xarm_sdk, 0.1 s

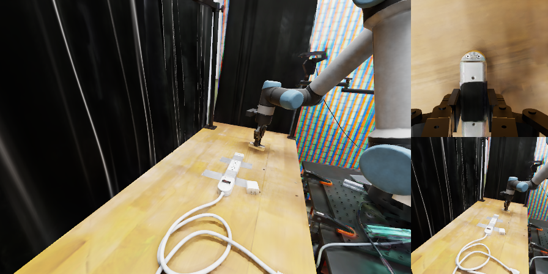R 450 -260 57, 6 4 -100, -22 -97 -5, 22. Camera 411 588 423, 33 -85 -40, -92 -38 4
arm.set_servo_cartesian([450.0, -260.2, 57.3, -176.8, -2.9, -13.1])
arm.set_gripper_position(223)

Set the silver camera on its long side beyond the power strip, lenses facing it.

arm.set_servo_cartesian([465.2, -256.7, 53.9, -174.4, -3.7, -9.5])
arm.set_gripper_position(0)
